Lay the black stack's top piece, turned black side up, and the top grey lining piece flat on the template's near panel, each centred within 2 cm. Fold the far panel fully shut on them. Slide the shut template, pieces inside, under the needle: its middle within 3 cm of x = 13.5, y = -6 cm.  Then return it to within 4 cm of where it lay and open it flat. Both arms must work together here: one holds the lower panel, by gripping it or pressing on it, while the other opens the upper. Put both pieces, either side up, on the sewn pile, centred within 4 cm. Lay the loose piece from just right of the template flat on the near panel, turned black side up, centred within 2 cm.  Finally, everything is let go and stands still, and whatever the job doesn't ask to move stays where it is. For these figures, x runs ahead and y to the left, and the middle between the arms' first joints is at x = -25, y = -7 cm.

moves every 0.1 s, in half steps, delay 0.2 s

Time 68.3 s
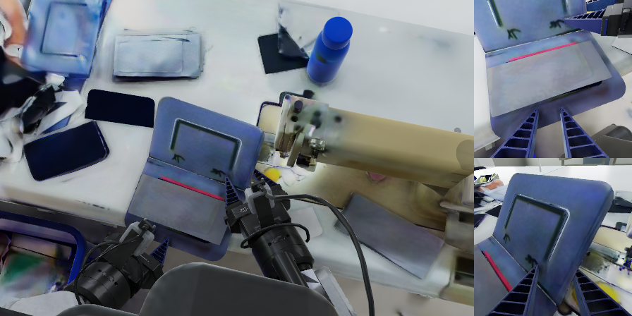C577 R502774305461535585592511538046e554714191 L466777276546566559579500438032e382691222

R523506485496510509500 L497504497
R528500486499504504500 L497504497
R536490469 L499504496
R538482452 L499504496
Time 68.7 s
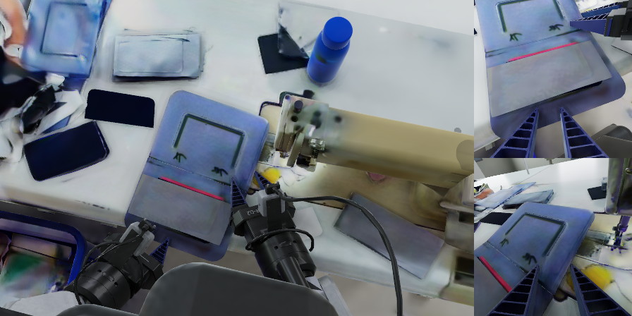C577 R506776303465536587593521529045e552714188 L466777276546566559579500438032e382691222

R523488466 L497504497
R524482468497500497500 L494496501496498501500
R536474459496500493500 L491488506492496502500
R541478456496500493500 L492482512492496502500
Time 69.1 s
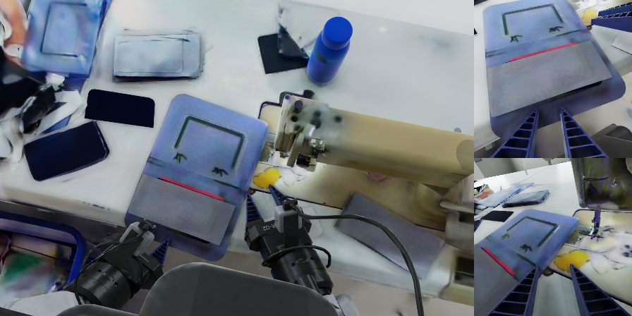C577 R512774295466536587594520529045e558711181 L466777276546567559579500439032e382691223

R542476458496500493500 L494480526490494500500
R545474455494500491500 L489484535484492500500
R547472455494500491500 L487484544484490502500
R530480471497500495500 L495486534492494500500
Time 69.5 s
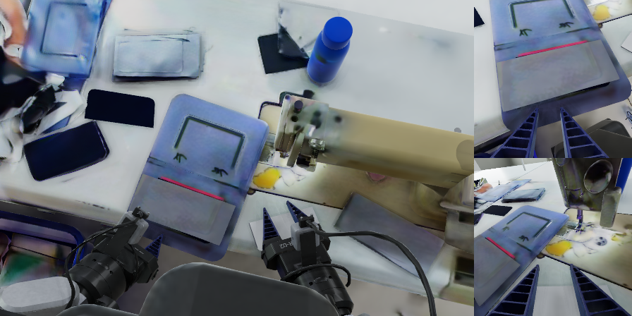C577 R521769286468541585595516528045e565705172 L463776278542573554582495443032e380688229

R530482471497500495500 L495486532490494500500
R540476460494500491500 L487490534484490502500
R549474454493500489500 L488482546486490501500
R530480471497500495500 L492488530490494500500
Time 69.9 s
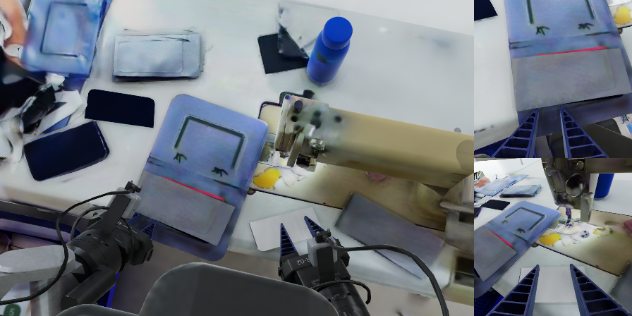C577 R528764278470546584595512528045e570698165 L459775284537580547586490450032e378685239

R532482470497500495500 L493488534492496500500
R542476460494498491500 L487492534484492500500
R545476455494498491500 L485488542486490501500
R530482471497500495500 L493490534492494502500
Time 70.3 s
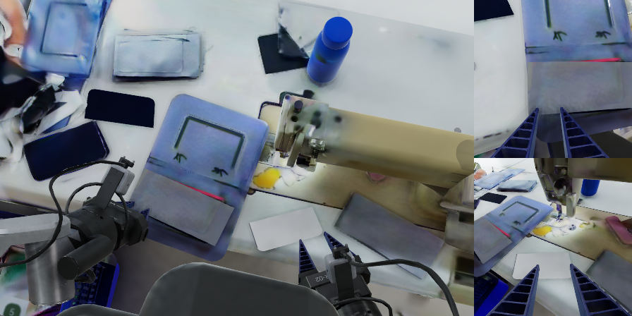C577 R536760270472550582596507528045e576689159 L456774289533586539589485457032e378680248

R525486476497500495500 L499498521496498501500
R525486476497500495500 L500504510
R523488476497500495500 L501504506
R518488482 L503502505498500498500
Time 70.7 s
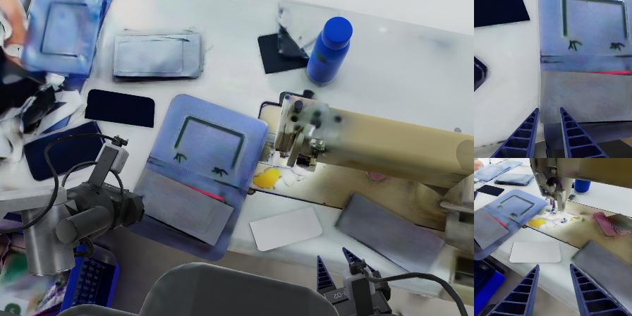C577 R543756263474554580596504529045e580680155 L454774294530589535591484463032e379677254

R515490486499500496500 L505502505
R514494489 L504502507e503508495
R510494492 L505500503e503508493
R509494494498500498500 L505500503
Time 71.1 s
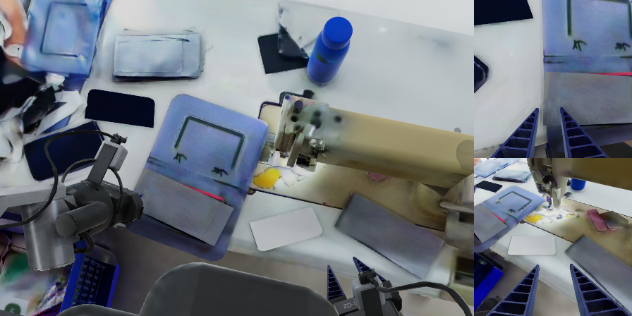C577 R546754260475556579596502529045e581675152 L453775295530589534591483463032e379677255

R509496494 L505500503
R509496494500500498500 L505500503500500500500
R508496492 L505498503
R507496496 L505498503
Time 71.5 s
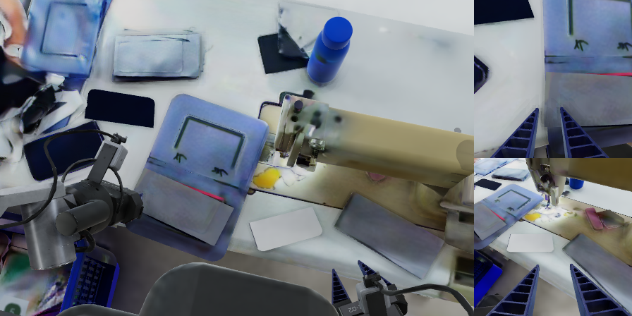C577 R548753258476557579596501529045e582672152 L453776295530589534592483463032e379678254

R504498499 L504498501
L506498501
L506496501
L507496503
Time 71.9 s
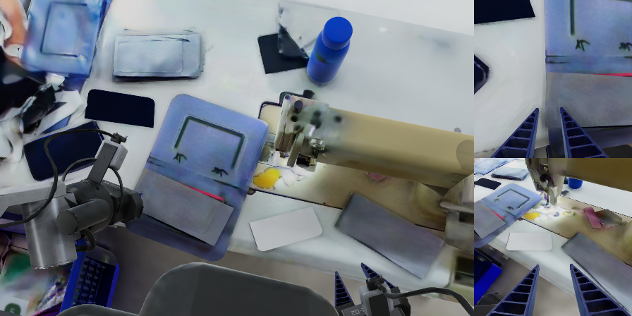C577 R549753257476557579596501529045e582671151 L453776296530589534592483464032e380679254

L505498503
hold
hold
hold
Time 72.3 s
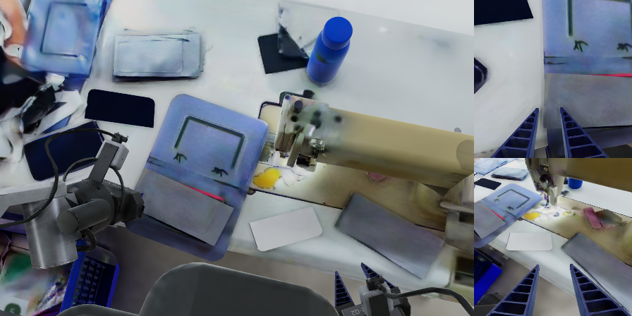C577 R549753257476557579596501529045e582671151 L454776296530589534591483463032e380678254

hold
L499492506500504500500
L500486510500510500500
L498494509500508500500
L499506504
L496512501498502500500
L498510500
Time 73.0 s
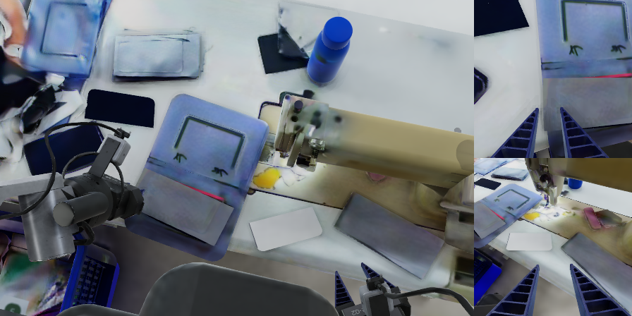C577 R549753257476557579596501529045e582671151 L454774297532589533589483459032e379677256

L498506500
hold
hold
hold
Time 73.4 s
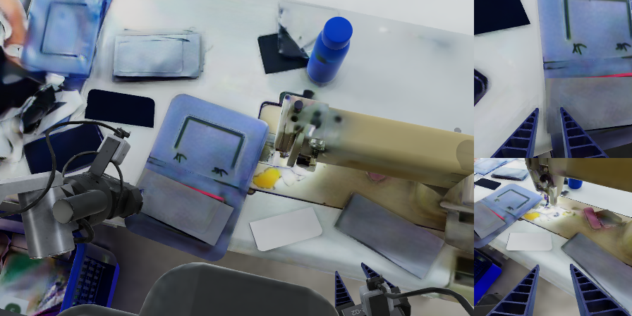C577 R549753257476557579596501529045e582671151 L454776298532589532589483458032e380677257

hold
L500502498500502500468
L498502498500502500468
L498500500500500500483
L498500500500500500492
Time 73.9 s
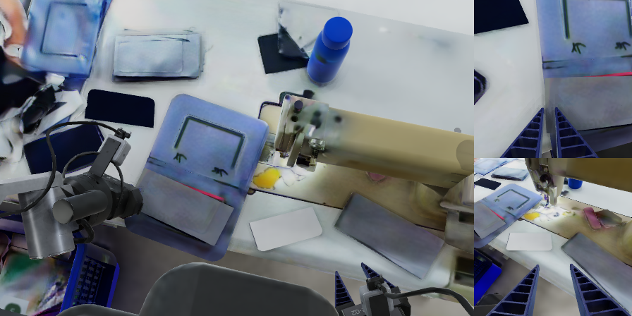C577 R549753257476557579596501529045e582671151 L454776297533589531589482457013e380677257

L498500500500500500492
L498500500500500500492
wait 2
L514468499
L530436495
L547416498
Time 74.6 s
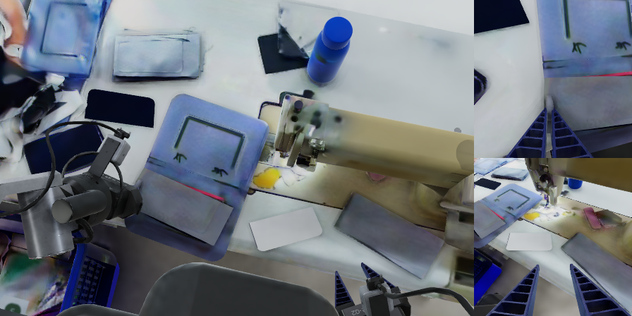C577 R549753257476557579596501529045e582671151 L454775297532589531589483458009e380676257

L549416497500504500492
L557412499502508500492
L564408502502508498492
L566410512502506498492
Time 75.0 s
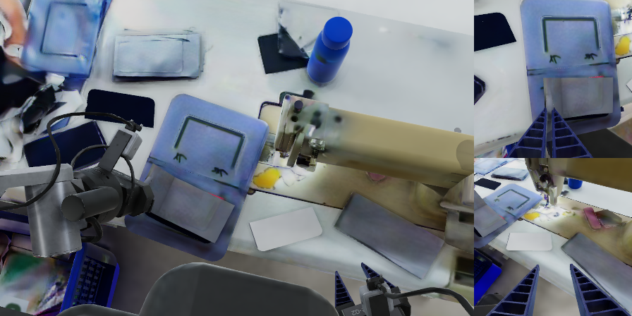C577 R549753257476557579596501529045e582671151 L462759296532590530588483457009e381673262

L565412524e539510547
L555424553503496497492e545512547
L546436578502488498492
L531452581502484500492
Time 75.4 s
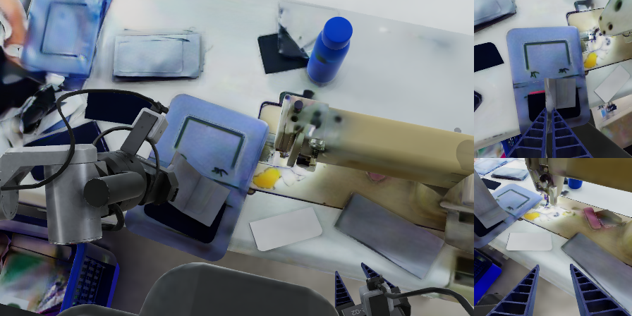C577 R549753257476557579596501529045e582671151 L474742299533590529587483455009e388672271

L526460570502486500492
L522468563500488500492
L516476542502492500492
L514478542502490500492
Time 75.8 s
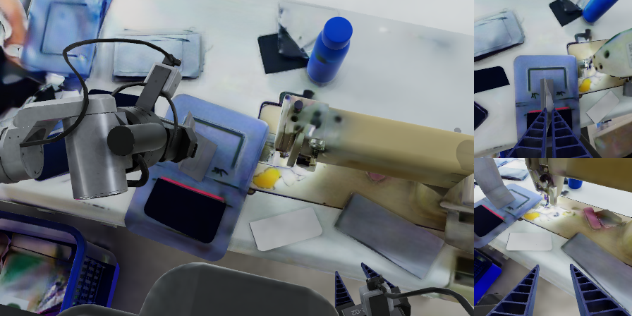C577 R549753257476557579596501529045e582671151 L480733314530590533591483463009e397672280

L520472553500488500492
L522466563500488500492
L515478540500492500492e528504514
L516484542502490500492e532506513
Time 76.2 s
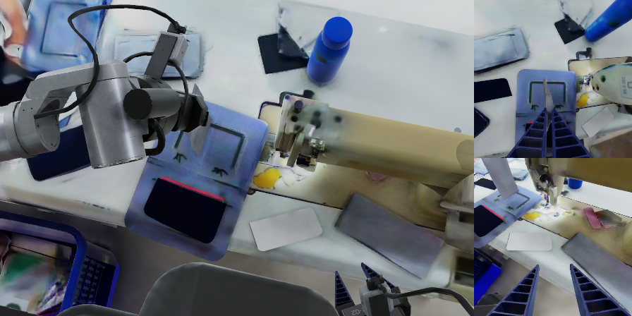C577 R549753257476557579596501529045e582671151 L484727324527589535594483470009e403671285

L521482557502488498492
L522476569500486500492
L514486542500492500492
L515494540500492500492
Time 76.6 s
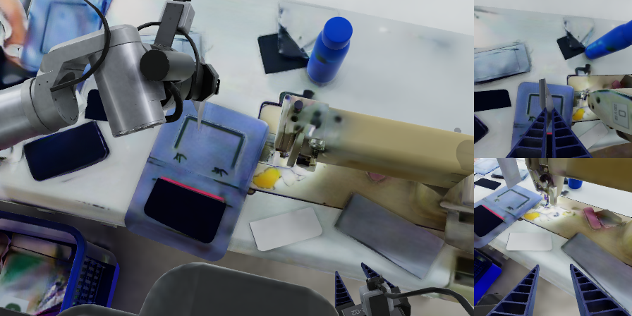C577 R549753257476557579596501529045e582671151 L487723335525589538596483478009e411671288

L519498557500488500492
L524496568502484500492
L514498544500490500492
L514500544500492500492
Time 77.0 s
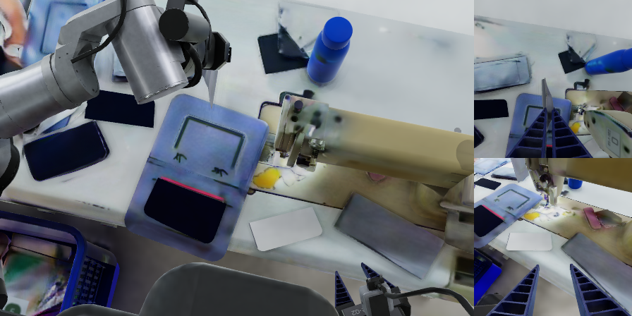C577 R549753257476557579596501529045e582671151 L491722346522589539597482486009e419669292

L518502560500488500492
L519502567500486500492
L492518557500486502492
L467536544500488502492
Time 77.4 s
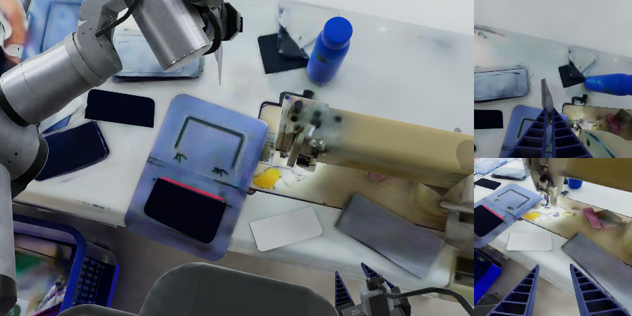C577 R549753257476557579596501529045e582671151 L495722357519589541598482493009e428668294

L472528523e501516496
L466528506e486522491
L457536499500502502492
L439544501
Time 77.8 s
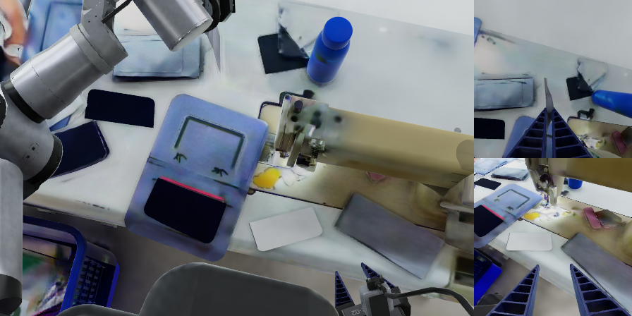C577 R549753257476557579596501529045e582671151 L490727364516589542598483499009e430669294

L463526500
L463528498498500502492
L455536500501500504492
L438544500
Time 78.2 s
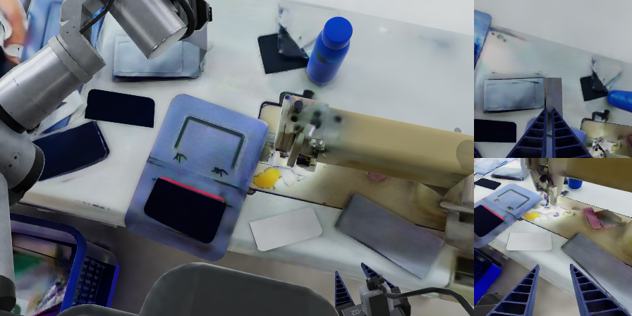C577 R549753257476557579596501529045e582671151 L480734365515589542599484499008e424673292

L463528498501500504492
L465530500499500504492
L459542501499502504492
L440552499499500506492
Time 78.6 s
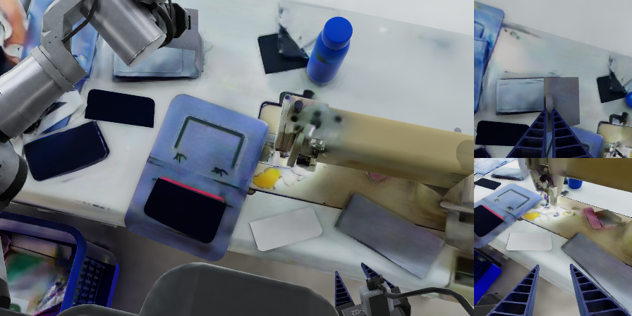C577 R549753257476557579596501529045e582671151 L471741365512590543599487499008e418675289

L463534498
L465534500499500504492
L459544501501500506492
L448552497500498508492
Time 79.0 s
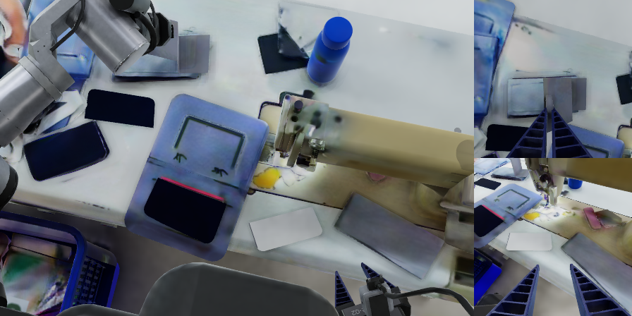C577 R549753257476557579596501529045e582671151 L463749365510590542599489499008e415678287

L452552496499500506492
L453552500499500506492
L457548499499500506492
L469540499499500504492
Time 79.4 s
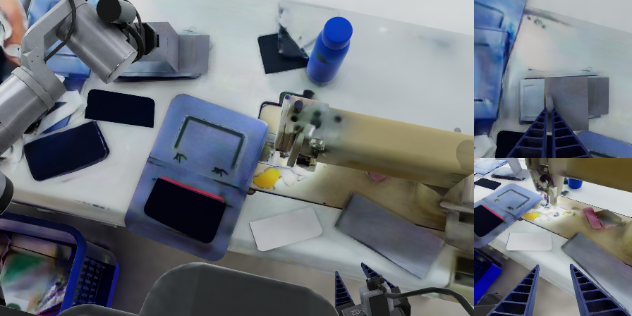C577 R549753257476557579596501529045e582671151 L453759365506590542600494499008e413680285

L477534499499500504492
L481528498e506518490
L485522499501500504492e504516491
L487518499
